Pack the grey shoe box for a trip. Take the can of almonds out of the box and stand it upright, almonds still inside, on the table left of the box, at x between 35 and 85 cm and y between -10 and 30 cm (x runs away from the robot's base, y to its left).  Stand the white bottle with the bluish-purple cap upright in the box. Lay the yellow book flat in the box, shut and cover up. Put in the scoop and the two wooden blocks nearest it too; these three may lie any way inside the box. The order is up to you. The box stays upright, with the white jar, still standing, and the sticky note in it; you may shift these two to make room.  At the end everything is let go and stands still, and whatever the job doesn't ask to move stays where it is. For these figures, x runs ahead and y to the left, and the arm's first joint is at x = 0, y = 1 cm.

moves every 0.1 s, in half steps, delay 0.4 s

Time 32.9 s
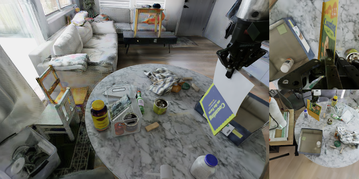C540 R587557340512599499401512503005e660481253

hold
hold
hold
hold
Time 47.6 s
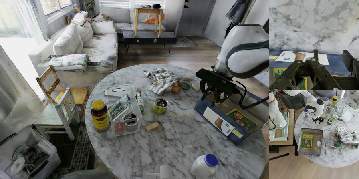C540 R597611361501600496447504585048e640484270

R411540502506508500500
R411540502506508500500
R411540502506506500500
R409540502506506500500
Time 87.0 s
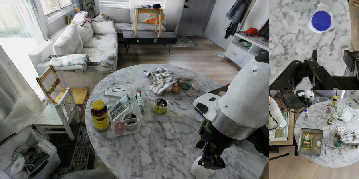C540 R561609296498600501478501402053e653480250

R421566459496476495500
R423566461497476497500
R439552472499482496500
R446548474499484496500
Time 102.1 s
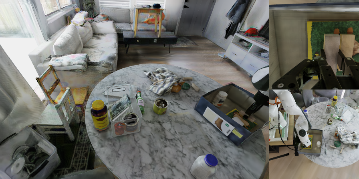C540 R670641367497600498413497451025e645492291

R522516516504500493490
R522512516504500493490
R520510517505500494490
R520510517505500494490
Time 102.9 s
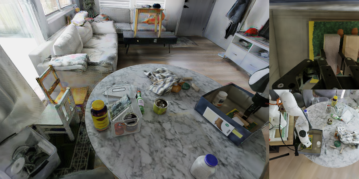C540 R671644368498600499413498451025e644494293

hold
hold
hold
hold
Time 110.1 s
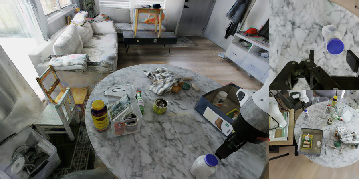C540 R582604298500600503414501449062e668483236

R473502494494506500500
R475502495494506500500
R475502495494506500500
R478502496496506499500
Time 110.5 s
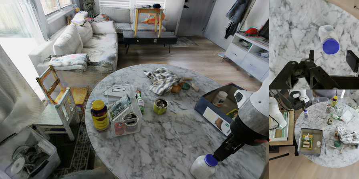C540 R580604297500600502414502449062e667482236

R485502498
R493502498
hold
hold
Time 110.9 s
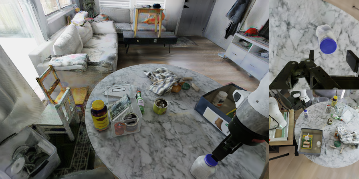C540 R578604296500600501413501450062e666482237

R506496498
R506496498
R506496498
R506496498
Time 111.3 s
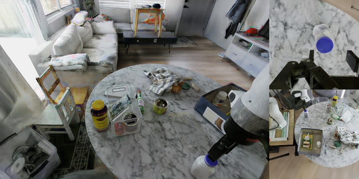C540 R576605296501600500413500452062e663481239

R504496499
R504496499
R504496499
R504498499
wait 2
R502504499
R502504499
hold
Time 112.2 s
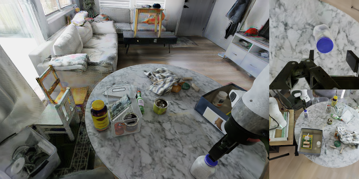C540 R576604296501600500413501452062e664481239

hold
hold
hold
R499520502
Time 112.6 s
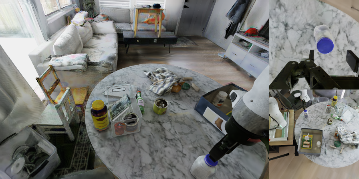C540 R577605296501600500413501452062e664481239

R501540504
R499562504
R500576506
R496574507
R495568510
R495552510
R495540512
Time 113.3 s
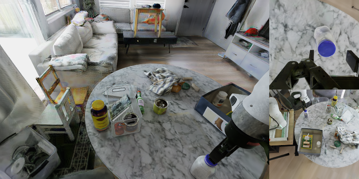C540 R577609296500600500412500452062e663481239

R495526512
R495518512
R495512512
R495510512
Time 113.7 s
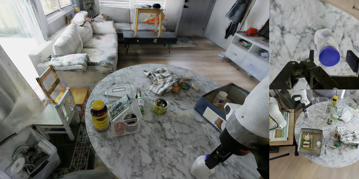C540 R578618295500600500412500452062e657480244

R495510512
R495510512
R497508509500498500460
R498506507500498500460
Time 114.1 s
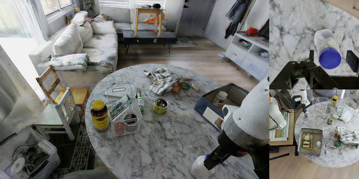C540 R578619295500600500412500452062e655480245

R498502507500498500460
R497500505500498500460
R497498505500498500460
R499498502500498500460
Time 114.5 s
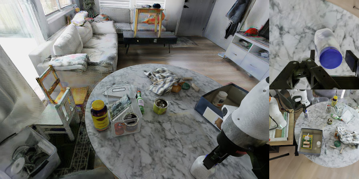C540 R577620296500600500412500452054e654480245

R501498502500498500460
hold
hold
hold
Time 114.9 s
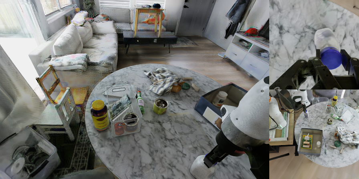C540 R577620296500600500412500452040e654480246

hold
R502480501
R503462503
R506438506
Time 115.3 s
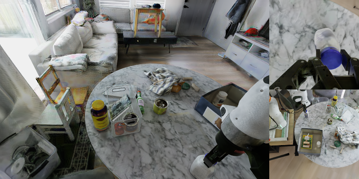C540 R577620297500600500413500451040e654480246

R511414507
R514410506
R518412503
R516438499
R515460495
R513478494
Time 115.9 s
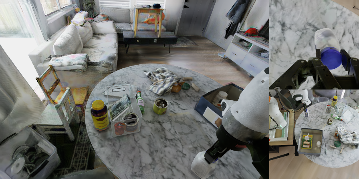C540 R577614298501600499413500451040e657480244

R510488493
R510492493
R510492493
R508490493
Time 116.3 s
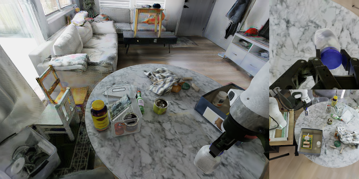C540 R578606299500600500413500451040e663481239

R505492496
R503494495
R503498495
R501502496
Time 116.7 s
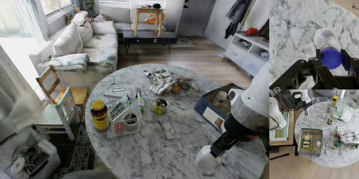C540 R578606299501600500413500451040e663481239

R499504496
R498502499
R496502499
hold
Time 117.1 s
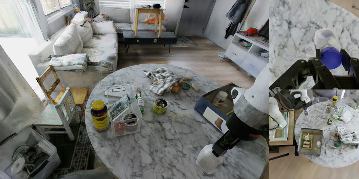C540 R579604299500600500413500451040e665482238

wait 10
R508488519
R519474536
R539448568
R557428591
R569412604
R574406605
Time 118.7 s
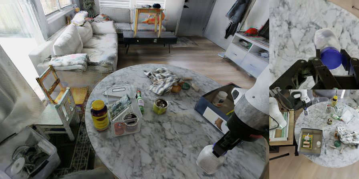C540 R579604299500600500413500451040e665482238

R568414592
R562424580
R557438571
R554446567
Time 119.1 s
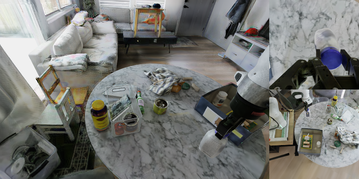C540 R585596312499600500412499452040e667482238

R554454569
R554460576
R553466578498498494490
R554474582498498494490
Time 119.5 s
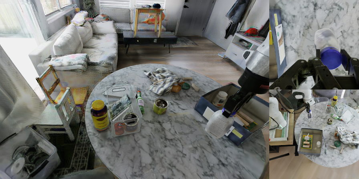C540 R593586326498600500412499452040e668482237

R553482584498498492490
R552486582496498493490
R553492584496498493490
R553494586496498495490
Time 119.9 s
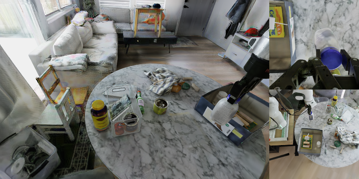C540 R601580336497600501412498452040e668482239

R553496584496498495490
R551498587496498495490
R549498587496498495490
R547498586496498495490
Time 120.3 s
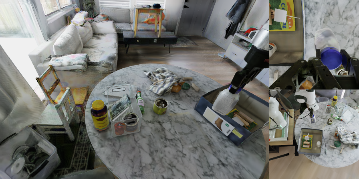C540 R608578348498600502412499452040e664481244

R544508585
R542516583
R536534577
R532548572
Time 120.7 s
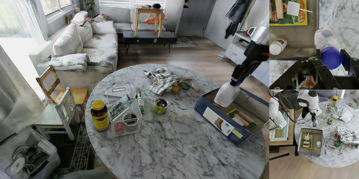C540 R616578361499600502412500452040e660480251

R523568562
R516582552
R507592536
R501596523
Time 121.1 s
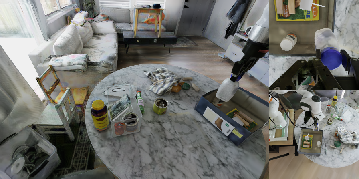C540 R624581372501600501412501452040e655481259

R498596513
R497594505
R499586502
R500576500
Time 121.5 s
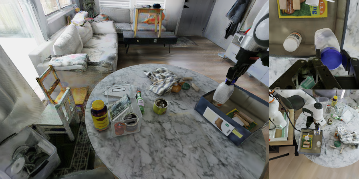C540 R627592378502600500412502452040e649483268

R499562498
R498548499
R497538497
R497532497
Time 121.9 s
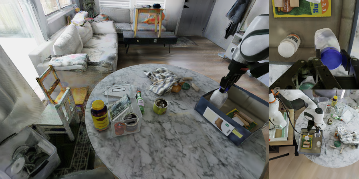C540 R627606380502600500412502452040e644485275

R497528497
R497526497
R494522495
R494522495
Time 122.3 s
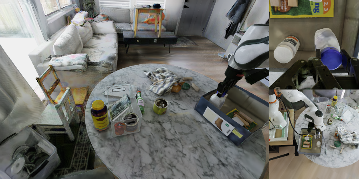C540 R627613380503600500412502452040e642487278

R494524495
R496520495
R496516495
R496510495
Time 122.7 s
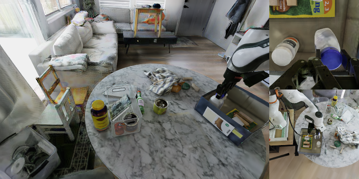C540 R627616380503600500412502452040e640487280

R496506495
R496504495
R496504495
R496504495
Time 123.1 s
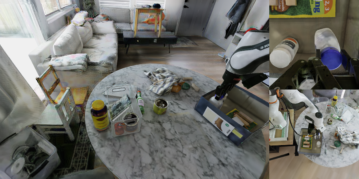C540 R627618380503600500413502452040e640488281

R498502494
R499500496
hold
hold
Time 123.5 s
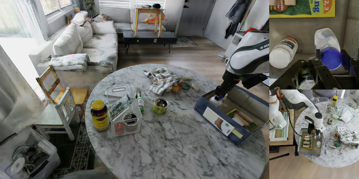C540 R627619380502600500413501452040e640488281

hold
hold
hold
hold
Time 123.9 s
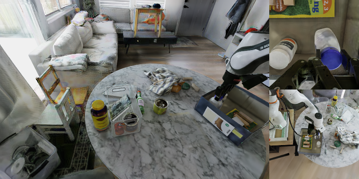C540 R627619380501600500413501452040e640488281

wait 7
R498498501500500500522
R500498500500500500522
R500500500500500500522
R500500500500500500515
R502504499500500500506
R501506498
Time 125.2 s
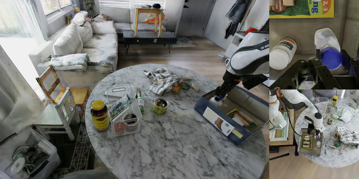C540 R627619379501600500413500451044e640488281

R501506498
R502506499
R501504502
R501502502
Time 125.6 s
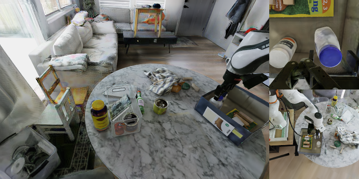C540 R627618380500600500413500451062e640488281

R501502504
hold
R501482502
R501460502
R501422502500500500509
R502388499498500499509
R505372496497500497518
R509366495497502497510
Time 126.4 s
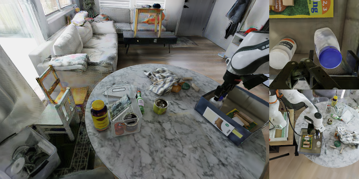C540 R627619379500600501413500451062e641487280

R510386493497502497515
R512406492496504495506
R512442492498504492505
R513470494498504492500
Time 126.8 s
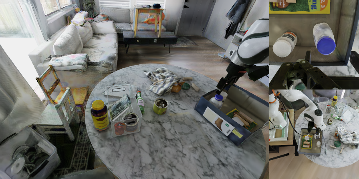C540 R625606380498600501413499450078e644485275

R511488497496504493500
R511494497496504493500
R510496497496504493500
R510494497496504493500
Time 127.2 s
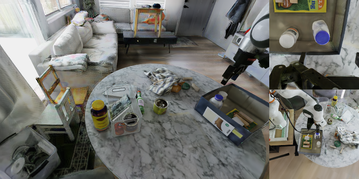C540 R625593380497600502414498450088e649483269

R508494500498502492500
R505494503
R501498502
hold
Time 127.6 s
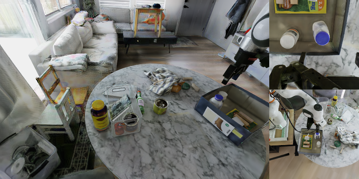C540 R626592379498600501413499450088e649483269

hold
hold
hold
hold
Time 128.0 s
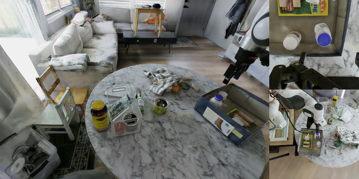C540 R627591379501600500413501451088e649483269

hold
hold
hold
hold
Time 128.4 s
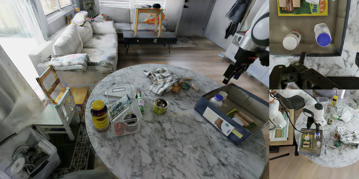C540 R627591379501600500413501451088e649483269

hold
hold
hold
hold
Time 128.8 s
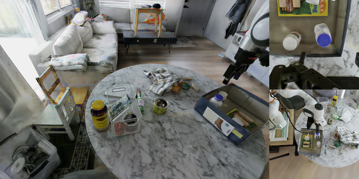C540 R627592379501600500413501451088e649483269

hold
hold
hold
hold
